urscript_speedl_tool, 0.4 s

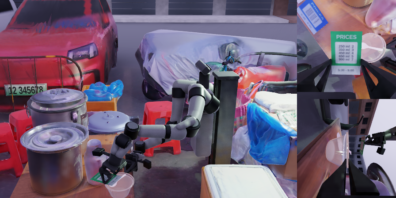R -114 920 1432, -26 9 -96, -2 -100 -8, 5. L -172 824 1241, -28 95 14, 46 0 89, 79. Base. Camera 999, 0 34 94, 100 0 0

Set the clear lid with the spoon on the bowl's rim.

speedl(in_tool([-0.004, 0.004, 0.003, 0.09, 0.00, 0.00]), a=5) # right
rq_move(255) # right
speedl(in_tool([0.000, 0.000, 0.000, 0.00, 0.00, 0.00]), a=5) # left
rq_move(50) # left
set_base([0.000, 0.000, 0.000])
